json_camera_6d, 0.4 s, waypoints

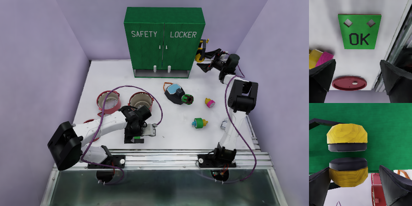R 302 -288 924, -70 -61 37, 1 51 86, 81. L -139 177 804, 1 49 87, 2 87 -49, 80. Camera 850, 0 -49 -87
{"right": {"position": [0.302, -0.288, 0.924], "rotation": [0.710, -0.610, 0.350, 0.014, 0.510, 0.860], "gripper": 0.081}, "left": {"position": [-0.139, 0.177, 0.804], "rotation": [1.000, -0.017, 0.003, 0.016, 0.870, -0.492], "gripper": 0.080}}

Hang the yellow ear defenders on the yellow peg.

{"right": {"position": [0.321, -0.278, 0.891], "rotation": [0.714, -0.628, 0.310, 0.028, 0.467, 0.884], "gripper": 0.082}, "left": {"position": [-0.149, 0.076, 0.793], "rotation": [0.926, -0.318, -0.202, 0.242, 0.913, -0.329], "gripper": 0.064}}
